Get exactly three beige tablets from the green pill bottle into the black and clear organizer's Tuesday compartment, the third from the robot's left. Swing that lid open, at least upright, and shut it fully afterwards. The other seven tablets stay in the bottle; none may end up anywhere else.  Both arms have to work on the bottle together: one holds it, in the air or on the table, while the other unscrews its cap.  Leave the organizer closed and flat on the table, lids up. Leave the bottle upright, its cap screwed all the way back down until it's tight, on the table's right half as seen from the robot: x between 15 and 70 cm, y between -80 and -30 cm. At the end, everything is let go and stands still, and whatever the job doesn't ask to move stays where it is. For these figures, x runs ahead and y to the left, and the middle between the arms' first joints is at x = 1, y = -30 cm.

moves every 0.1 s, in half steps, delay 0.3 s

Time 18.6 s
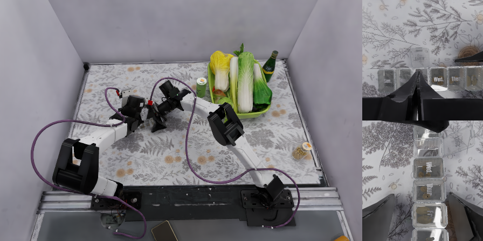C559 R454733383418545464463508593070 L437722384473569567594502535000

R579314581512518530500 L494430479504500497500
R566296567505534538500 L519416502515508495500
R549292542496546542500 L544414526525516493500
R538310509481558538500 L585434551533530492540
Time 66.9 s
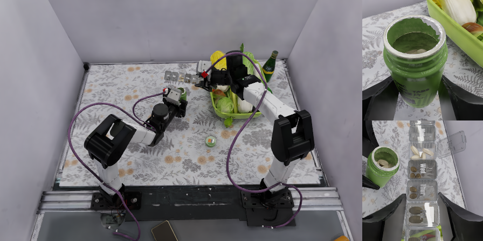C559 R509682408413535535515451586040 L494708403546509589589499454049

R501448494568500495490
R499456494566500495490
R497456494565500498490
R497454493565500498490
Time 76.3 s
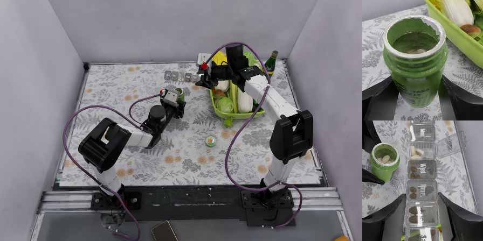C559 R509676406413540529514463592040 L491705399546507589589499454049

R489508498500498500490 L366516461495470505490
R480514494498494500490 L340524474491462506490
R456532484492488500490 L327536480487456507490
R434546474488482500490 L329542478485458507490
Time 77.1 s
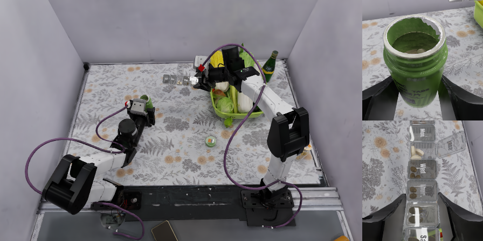C559 R505682406413542524510468594040 L454698387519503598598499481049

R398538455482472503490 L375550477482472501490
R395538453482472503490 L398550479484478501490
R396542449478472502490 L431552483484488501490
R398548446476470503490 L455550486486492501490
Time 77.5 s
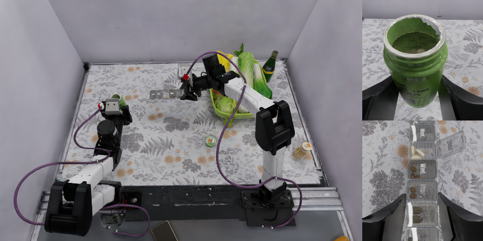C559 R490695400411546508497477597040 L427694385494502600600498506049

R400550446476470501490 L482546489486498501490
R401552442473470499490 L496544491488502500490
R405550443476472501490 L500544492488502500490
R410548444476474501490 L498542492488502500490
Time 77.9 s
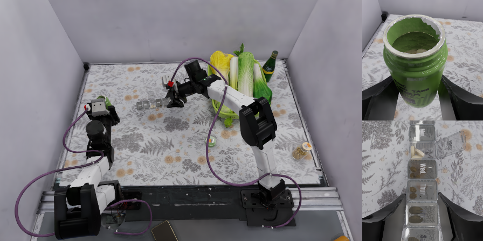C559 R474704395411546492484486598040 L415695384484503599599498516049

R425546451482478501490 L498542492488502500490
R438544461486482503490 L498542492488502500490
R459544469491486504490 L498540492488500500490
R471542477493490503490 L499534494490500500490
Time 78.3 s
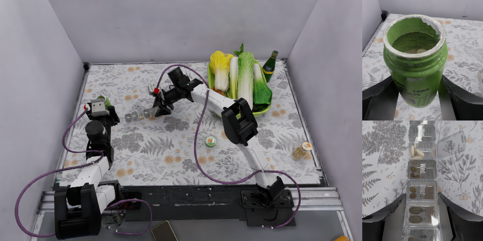C559 R459715390413545477472494596040 L415695384484503599599498516049

R482538483495492505490 L499522496494500501490
R485534485497494505490 L500512498
R488528482497494505490
R492528477494494503490 L498496502
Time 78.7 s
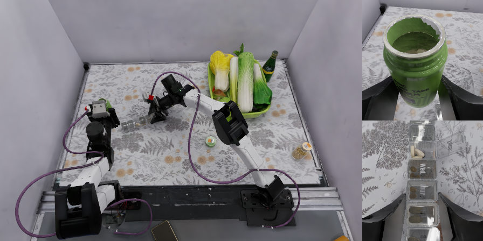C559 R454726388415545472468499595040 L415699383485508599599499516049

R493526475492494502490 L498492502
R495522474492494500490 L498492502
R495514474492494500490 L498490502
R495510474492494500490 L500490502
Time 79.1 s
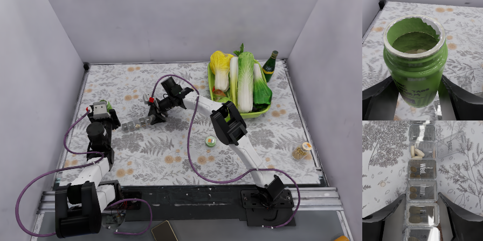C559 R454729389415544472467497594040 L415701382485510598599499515049

R495510474494494499490 L500490502
R495508474494494499490 L500494502
R495508474494496499490 L500496500
R495510474494496499490 L500496500
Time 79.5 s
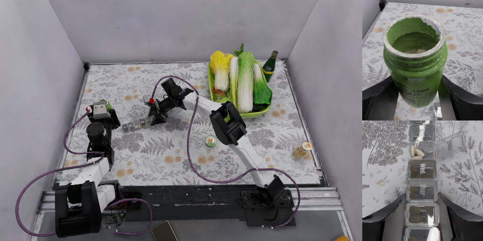C559 R454731388415544472467497594040 L414701383485509598599499515049

R495508476494496499490
R497504482496496499490
R498500490
R503500495
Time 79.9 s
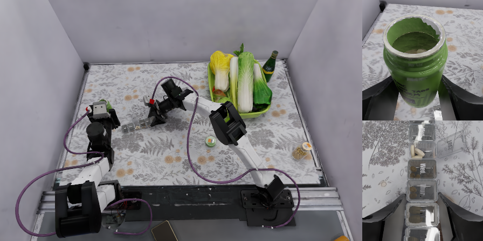C559 R453731387415543470466498594040 L414700383485508598599499515049

R504500501
R504500501
R505500503
R505500503
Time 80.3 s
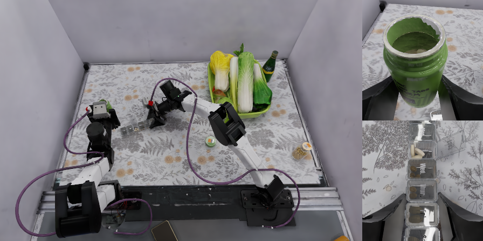C559 R452732385415542468465499594040 L414700383485508598599499515049

R505500503
R503500504
hold
hold
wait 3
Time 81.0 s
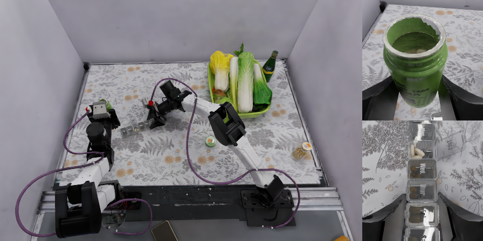C559 R453732384415542467464500593040 L414700383485508598599499515049

hold
R499500504
R499502504
R497504505
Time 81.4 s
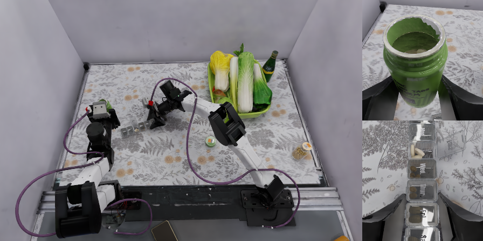C559 R453732384416543467464501593040 L414700383485508598599499515049

R497504505502502500531
R499504504502502500531
R499504504502502500530
R499502504
R500494502500502500500
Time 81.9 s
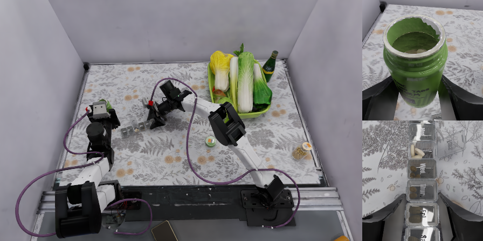C559 R453732384416543467464501593054 L414700383485508598599499515049

R502486500
R504464499500502498500
R504442499497502496500
R516424499498510490500
R523408502500516488500
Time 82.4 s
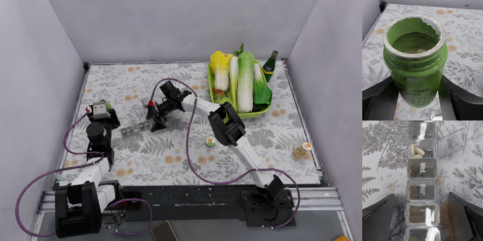C559 R453732384416543467464502593070 L414700383485508598599499515049

R555418489497530472500
R580418483493540463500
R612430468488552449500
R628442467487560441500
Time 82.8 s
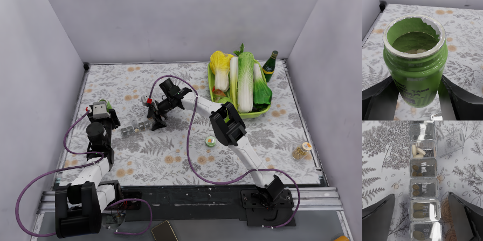C559 R455729384418547469468506594070 L414700383485508598599499515049

R641460463485564434500
R649472461484566430500
R653478458482568430500
R658480453482568428500
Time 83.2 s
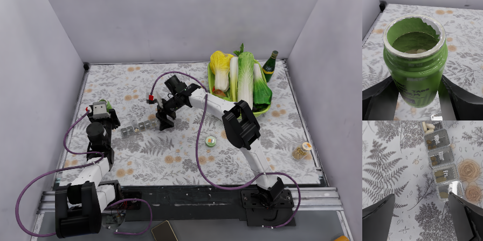C559 R469720379426564482491516598070 L414700383485508598599499515049

R660476451482568428500
R662472451484568430500
R664472450484568430500
R665472450486568429500
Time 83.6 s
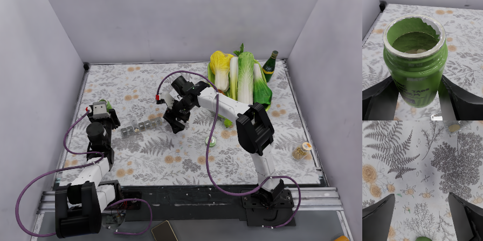C559 R489718374447585495525521594070 L414700383485508598599499515049

R657476458489564435500
R648480463492562438500
R617502475495550454500
R589520485500540467500
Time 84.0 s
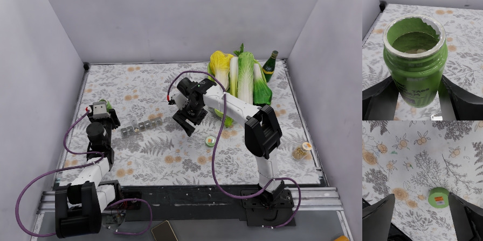C559 R511715367480598499560513579070 L414700383485508598599499515049

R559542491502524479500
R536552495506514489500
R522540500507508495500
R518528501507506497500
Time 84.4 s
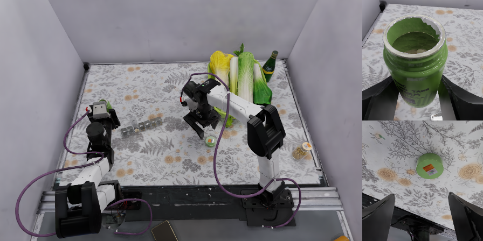C559 R523718364497600497575504566070 L414700383485508598599499515049

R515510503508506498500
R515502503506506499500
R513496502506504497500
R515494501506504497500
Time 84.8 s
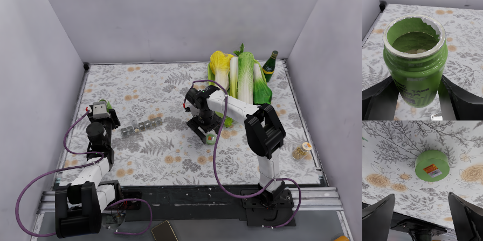C559 R526725362501600496577502564070 L414700383485508598599499515049

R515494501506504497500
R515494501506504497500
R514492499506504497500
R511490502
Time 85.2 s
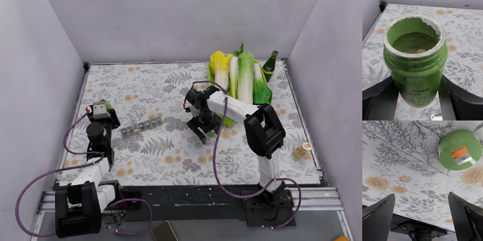C559 R525726362501600496577502564070 L414700383485508598599499515049

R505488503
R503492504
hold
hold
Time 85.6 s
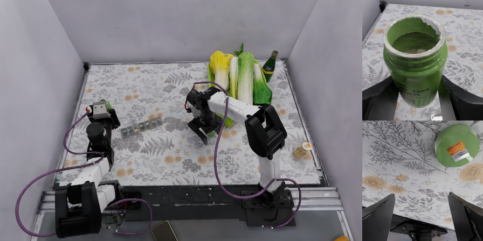C559 R527725362503600498578500563070 L414700383485508598599499515049

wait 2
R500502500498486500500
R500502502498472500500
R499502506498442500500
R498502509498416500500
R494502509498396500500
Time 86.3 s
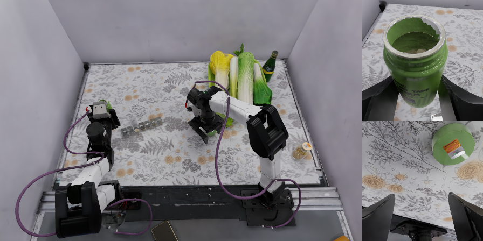C559 R527725363502600499577499564070 L414700383485508598599499515049

R490502512498384500500
R485502509498378500500
R485502509498374500500
R487502509498374500500
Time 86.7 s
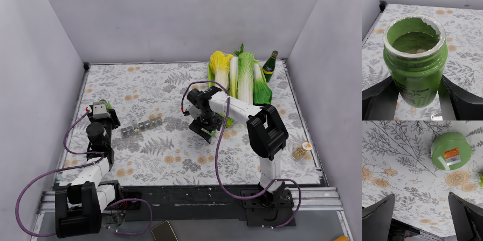C559 R529725365502600499553499585070 L414700383485508598599499515049

R490502510498376500500
R489498514500380502500
R487496519500382502500
R488498523500386502500
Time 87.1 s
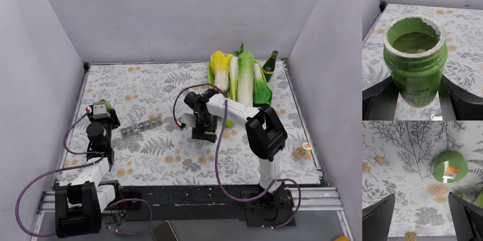C559 R528725367503600499502501600070 L414700383485508598599499515049

R488500525498388502500
R491502526498394500500
R493502526498400500500
R497502525498416500500
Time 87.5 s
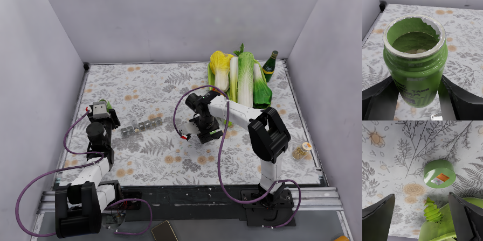C559 R527725369502600500452501588070 L414700383485508598599499515049

R500500520498428500500
R498500513498446500500
R497500507498462500500
R498500500498476500500
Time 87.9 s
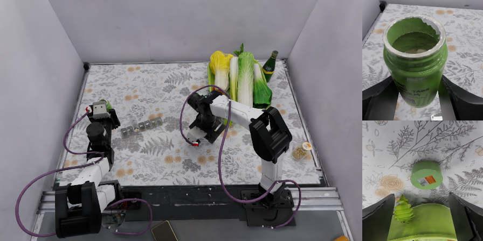C559 R527726373502600500420501561070 L414700383485508598599499515049

R498500498498484500500
R499500496498490500500
R499500496498492500500
R499500496498494500500
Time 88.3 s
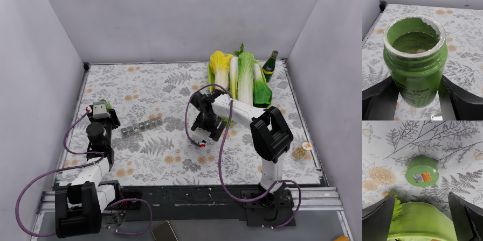C559 R527726375501600501412501547070 L414700383485508598599499515049

R499500496
hold
hold
hold
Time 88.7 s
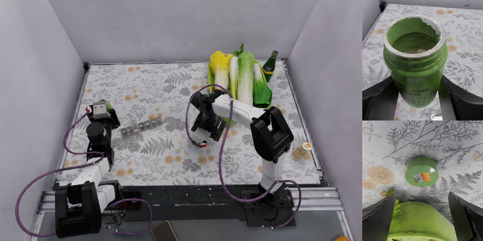C559 R527726375501600501410501544070 L414700383485508598599499515049

R498510502500500502500
R493520507
R494538509
R492552512
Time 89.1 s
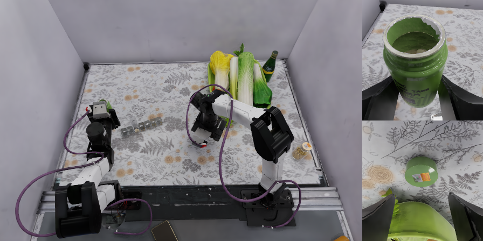C559 R527726375501600501410501543070 L414700383485508598599499515049

R497560507
R498560502
R498550500
R496544501495500497500
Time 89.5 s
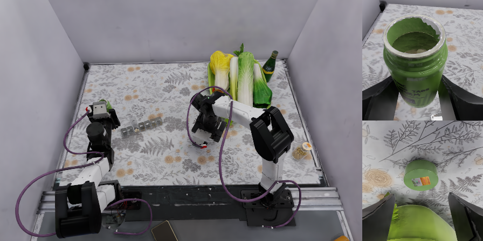C559 R527728375500600502410499543070 L414700383485508598599499515049

R496534501495500497500
R496530501493500497500
R496526501
R498524500
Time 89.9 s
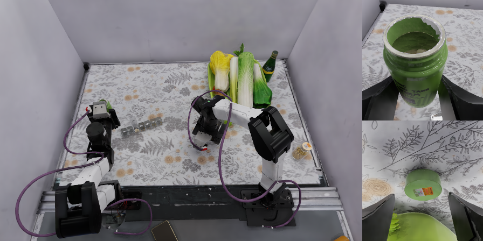C559 R527732375500600502410499543070 L414700383485508598599499515049

R498524498
R498524498
R496522501496502499460
R494512501498502500460
R494502503500502502460
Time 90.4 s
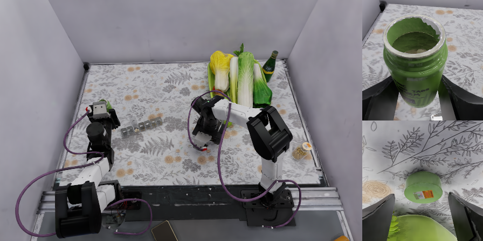C559 R527734375501600501410500543070 L414700383485508598599499515049

R494496503500500502460
R496494501500500502460
R496494503502500502460
R496494503
